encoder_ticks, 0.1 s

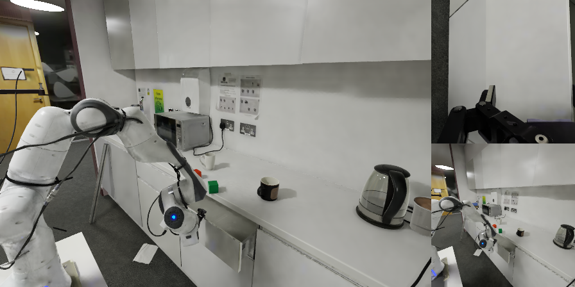R joints -13 28 -6 -129 107 140 -36, 569 -102 -97, 62 40 -67, 73 2 69, 87. Camera 48 -762 578, 66 69 -30, 73 -69 1
1905,2372,1977,577,3261,3639,1638,87

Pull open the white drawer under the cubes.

1908,2301,1961,466,3179,3678,1704,87
